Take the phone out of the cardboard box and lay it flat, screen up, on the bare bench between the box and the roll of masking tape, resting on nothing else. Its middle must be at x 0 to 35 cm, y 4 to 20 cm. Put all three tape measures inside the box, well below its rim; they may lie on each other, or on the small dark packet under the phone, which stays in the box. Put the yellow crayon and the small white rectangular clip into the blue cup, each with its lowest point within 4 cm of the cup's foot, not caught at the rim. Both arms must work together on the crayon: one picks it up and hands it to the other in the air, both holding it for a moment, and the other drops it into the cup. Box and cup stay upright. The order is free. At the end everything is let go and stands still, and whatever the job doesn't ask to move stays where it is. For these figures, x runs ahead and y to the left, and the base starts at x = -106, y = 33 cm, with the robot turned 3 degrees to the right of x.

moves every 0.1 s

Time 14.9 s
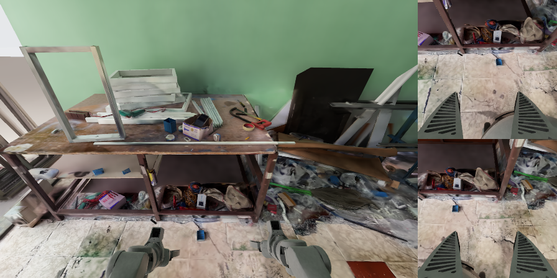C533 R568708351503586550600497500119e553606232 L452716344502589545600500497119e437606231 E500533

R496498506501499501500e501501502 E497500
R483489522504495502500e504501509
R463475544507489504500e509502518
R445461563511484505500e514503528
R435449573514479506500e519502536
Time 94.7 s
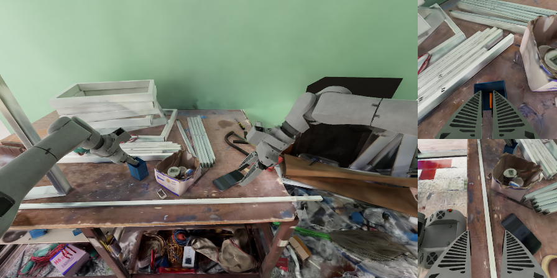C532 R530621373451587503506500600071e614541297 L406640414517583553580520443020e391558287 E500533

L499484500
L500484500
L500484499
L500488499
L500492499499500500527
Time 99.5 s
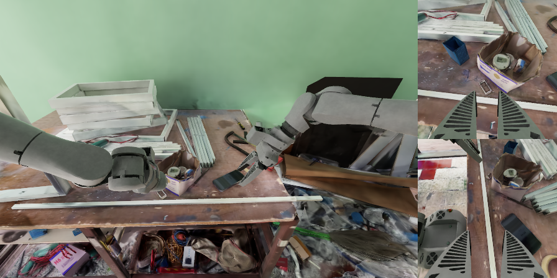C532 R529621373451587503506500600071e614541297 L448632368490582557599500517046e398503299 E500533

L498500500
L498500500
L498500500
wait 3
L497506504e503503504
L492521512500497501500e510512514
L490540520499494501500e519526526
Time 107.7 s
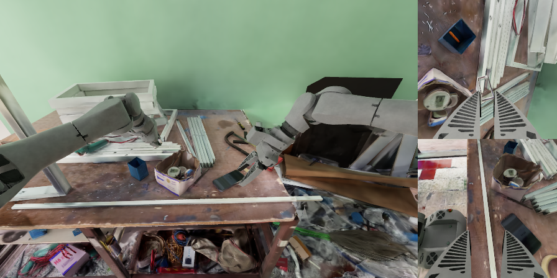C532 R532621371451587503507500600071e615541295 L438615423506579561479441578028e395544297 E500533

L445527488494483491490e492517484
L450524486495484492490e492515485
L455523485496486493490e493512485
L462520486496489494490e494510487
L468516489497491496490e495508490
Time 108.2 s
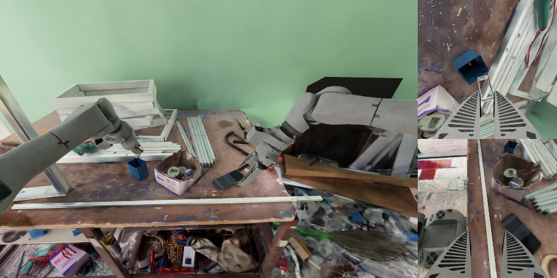C532 R532621371451587503507500600071e615541295 L416623418502582557454450573028e392550290 E500533

L477513490498493497490e497506493
L486509493499495498490e498503496
L492505497e499501499
L496501500
L497500501
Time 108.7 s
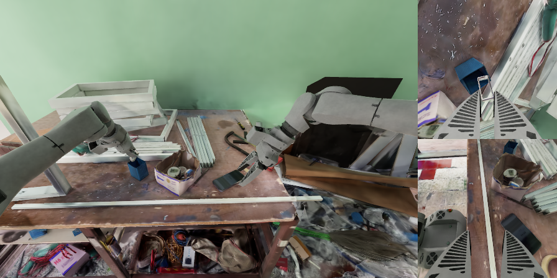C532 R532621371451587503507500600071e615541295 L411626416501583556449452572028e391551288 E500533

L498500501
L498500501
L498500501
L498500501
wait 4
L499503500
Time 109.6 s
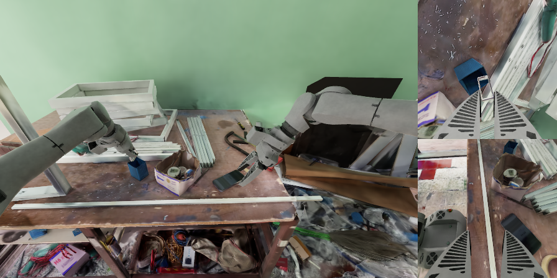C532 R532621371451587503507500600071e615541295 L411626416501583556449452571028e391552288 E500533

L499505500499500501490
L500511500
L501513500
L500515500e504515498
L501517500e505517497
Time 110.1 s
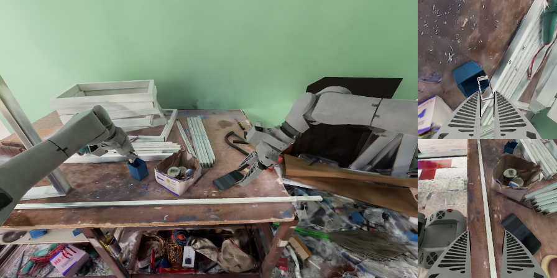C532 R532621371451587503507500600071e615541295 L409630417499583556449451571028e392554289 E500533

L504522497
L503520497
L500514499
L501511499
L501509500
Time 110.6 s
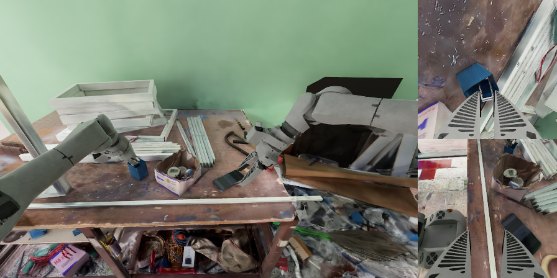C532 R532621371451587503507500600071e615541295 L410637416500583556449452571028e393558288 E500533

L501505500500501500514
L501502500500501500509e502507498
L501501500500501500508e502507499
L504505498
L502497499
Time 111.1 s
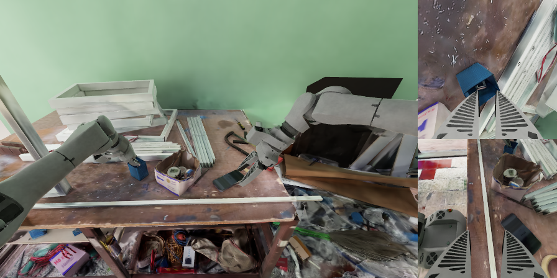C532 R532621371451587503507500600071e615541295 L410638416500583556449452572034e394560288 E500533

L500489499
L500484500
L500484500
L500488501
L500489501
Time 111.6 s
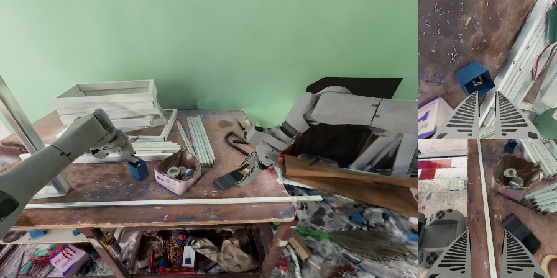C532 R532621371451587503507500600071e615541295 L410632416501583556449452572034e393557288 E500533

L500487500
L500484500
L500484500
L500488501
L499488499
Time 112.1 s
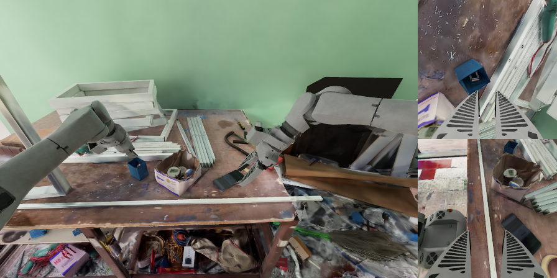C532 R532621371451587503507500600071e615541295 L411626416501583556449452572034e392554289 E500533

L500487497
L500485497e494487499
L500486498e495487499
L497482500501499500540
L499484498501500500540
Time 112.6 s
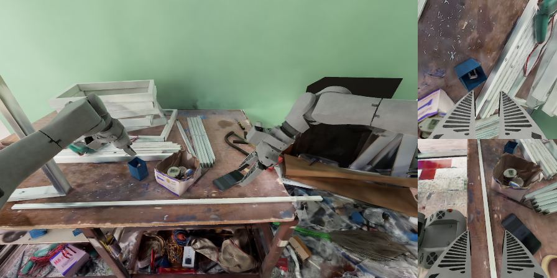C532 R532621371451587503507500600071e615541295 L410619415500583556449452572061e390550288 E500533

L501486497500500500529
L501486496500500500511
L501485497500500500505
L501486497
L500484498
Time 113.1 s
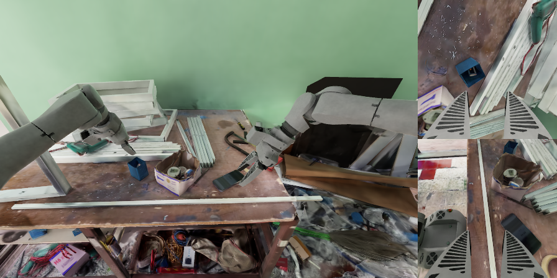C532 R532621371451587503507500600071e615541295 L410613413500583556449452572080e388546288 E500533

L500483497
L500484497
L501490499
L501496500
L502500499
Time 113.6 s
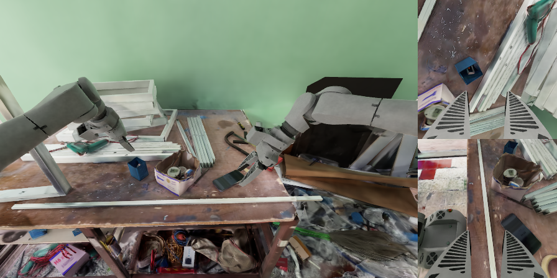C532 R532621371451587503507500600071e615541295 L410608412500583556449452571080e387542287 E500533

L502500499
L502500499
L502501499
hold
hold
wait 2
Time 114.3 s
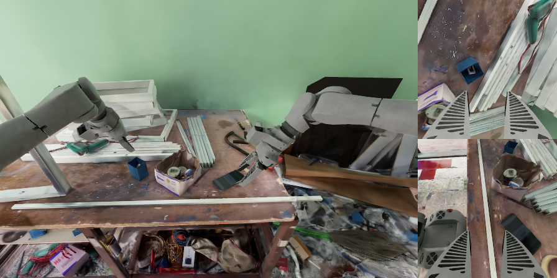C532 R532621371451587503507500600071e615541295 L410608412500583556449452572080e387542287 E500533

hold
hold
hold
hold
hold
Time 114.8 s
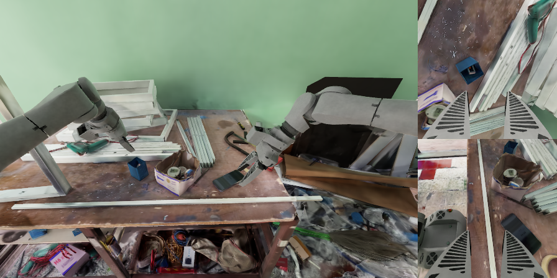C532 R532621371451587503507500600071e615541295 L410608412500583556449452572080e387542287 E500533

hold
hold
hold
hold
hold
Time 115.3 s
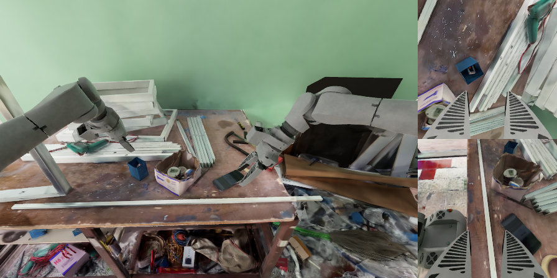C532 R532621371451587503507500600071e615541295 L410608412500583556449452572080e387542287 E500533

done
